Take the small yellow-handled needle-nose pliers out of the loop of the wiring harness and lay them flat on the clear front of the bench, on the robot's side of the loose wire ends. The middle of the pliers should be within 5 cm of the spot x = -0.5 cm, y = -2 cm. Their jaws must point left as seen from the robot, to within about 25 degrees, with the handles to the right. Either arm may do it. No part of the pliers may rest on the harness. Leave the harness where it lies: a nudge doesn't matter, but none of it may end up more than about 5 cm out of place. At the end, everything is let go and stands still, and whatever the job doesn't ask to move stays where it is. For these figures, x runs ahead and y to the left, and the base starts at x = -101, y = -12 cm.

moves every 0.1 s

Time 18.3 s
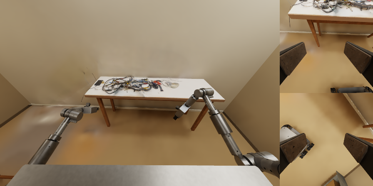C537 R578658376490598518572495569078e616622285 L393653393501568573600499499078e385629251 E500537

R481479478490483495500 L500480496
R483481481492485495500 L500481497
R488486487494489496500 L501486499
R491490493496492498500 L501490500
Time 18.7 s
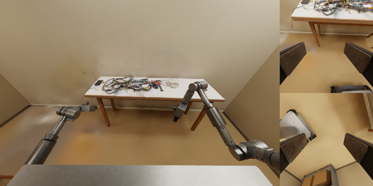C537 R572652367494600503557501582078e615619293 L393648391501568573600499499078e384629251 E500537

R494494499500497500500 L500494500
R496496502 L500497501
R498498503 L501498502
R498498503 L501498502
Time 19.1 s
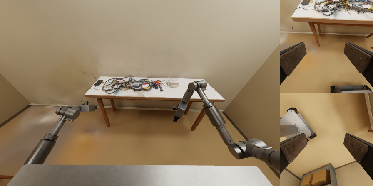C537 R572651367494600503556501583078e614618295 L393647391501568573600499499078e384629251 E500537

R497498503 L501498502
R497498503 L500498502
R499499502
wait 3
B505502500
B510503500
B514504500
B517505500
B518505500
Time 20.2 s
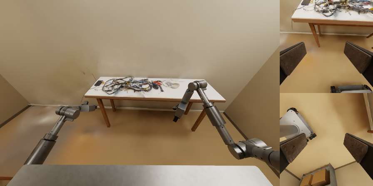C537 R572651367494600503556501583078e614618295 L393647391501568573600499499078e384629251 E500537

B518506500
B518506500
B518506500
B517506500
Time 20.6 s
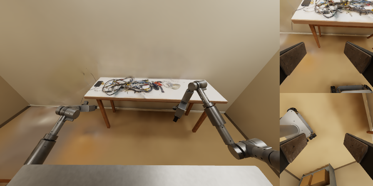C537 R572651367494600503556501583078e614618294 L393647391501568573600499499078e384629251 E500537

B517505500
B517505500
B517505500
B518505500
